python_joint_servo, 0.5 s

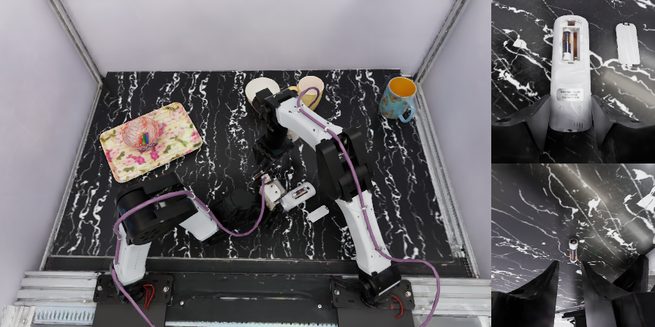R joints 31 135 115 -70 -4 79, 362 -32 42, -4 7 -100, -74 -67 -2, 25. L joints -59 115 36 58 0 -1, 240 -80 19, 49 -80 -35, -85 -53 1, 46. Camera -160 -26 952, 50 5 -87, 3 -100 -4
right.servo_j([0.540, 2.361, 2.006, -1.221, -0.078, 1.371])
right.gripper.move(0.025)
left.servo_j([-1.023, 2.006, 0.630, 1.015, -0.004, -0.010])
left.gripper.move(0.046)

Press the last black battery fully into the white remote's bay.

right.servo_j([0.540, 2.380, 1.993, -1.211, -0.084, 1.355])
right.gripper.move(0.026)
left.servo_j([-1.026, 1.995, 0.634, 0.978, -0.003, -0.003])
left.gripper.move(0.030)
